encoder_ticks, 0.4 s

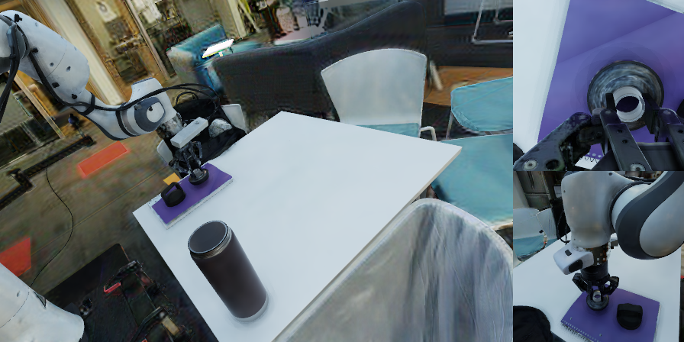R joints 33 39 -1 -110 -1 149 -73, 527 324 61, 2 -2 -100, -97 -26 -1, 30. Camera 275 -646 563, 37 77 -52, 73 -59 -34
2418,2490,2038,792,2033,3745,1215,30

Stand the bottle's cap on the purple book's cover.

2405,2503,2051,796,2046,3747,1218,0
